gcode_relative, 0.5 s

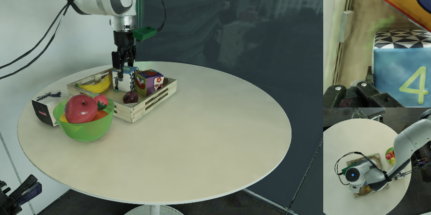R 733 145 65, -1 0 -100, -97 -25 1, 76. Camera 147 -429 368, 72 49 -49, 57 -82 3

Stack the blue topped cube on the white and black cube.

G91 G1 X-0.4 Y0.3 Z15.2 A0.2 B0.0 C0.1 S30.6
